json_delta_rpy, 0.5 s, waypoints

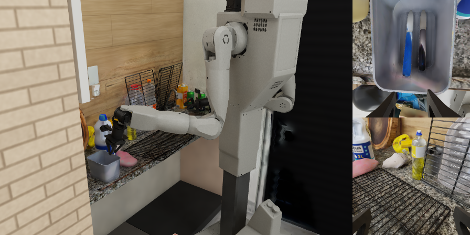R 432 36 211, 43 88 -18, 90 -44 -1, 89. L 223 691 159, 24 19 -95, 28 -95 -12, 33. Base. Camera -1070 1301 850, 74 -58 -34, -62 -79 0

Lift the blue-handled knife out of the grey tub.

{"right": {"position": {"x": 0.0, "y": 0.0, "z": -0.2}, "rotation": {"roll": 0.0, "pitch": 0.1, "yaw": 0.0}}, "left": {"position": {"x": 0.1, "y": -0.1, "z": 0.0}, "grip": 0.38}, "base": {"forward": 25.2, "left": 2.0, "turn_left": -0.9}}
